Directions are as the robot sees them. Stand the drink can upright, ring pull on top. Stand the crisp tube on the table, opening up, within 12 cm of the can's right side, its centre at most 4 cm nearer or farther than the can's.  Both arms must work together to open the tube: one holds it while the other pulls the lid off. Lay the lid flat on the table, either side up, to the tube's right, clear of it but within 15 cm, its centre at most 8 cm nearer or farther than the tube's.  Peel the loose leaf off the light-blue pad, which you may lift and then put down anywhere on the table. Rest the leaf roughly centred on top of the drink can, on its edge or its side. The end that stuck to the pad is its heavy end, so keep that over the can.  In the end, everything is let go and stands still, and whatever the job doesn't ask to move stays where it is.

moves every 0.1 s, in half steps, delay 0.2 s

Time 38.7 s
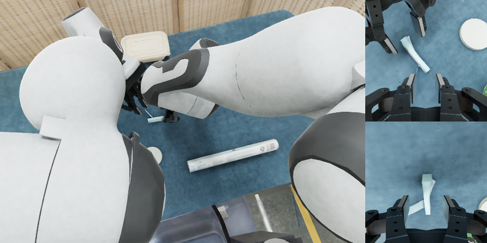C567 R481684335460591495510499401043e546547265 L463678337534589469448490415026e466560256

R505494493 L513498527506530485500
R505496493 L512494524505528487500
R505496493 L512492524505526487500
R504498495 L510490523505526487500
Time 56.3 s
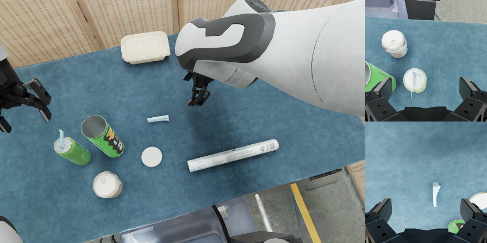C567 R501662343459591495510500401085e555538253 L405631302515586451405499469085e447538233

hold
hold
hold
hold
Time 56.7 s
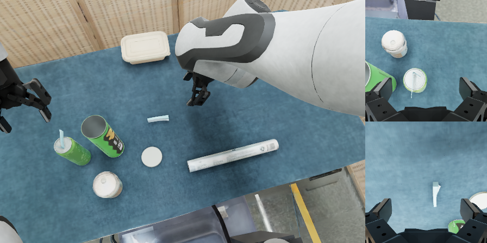C567 R501662343459591495510500401085e555538253 L405631302515586451405499469085e447538233

hold
hold
hold
hold
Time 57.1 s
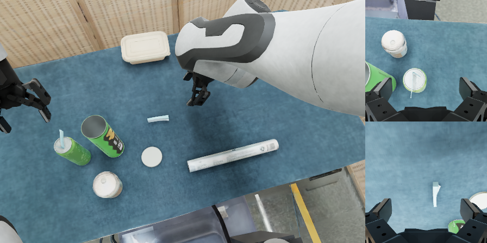C567 R501662343459591495510500401085e555538253 L405631302515586451405499469085e447538233

done
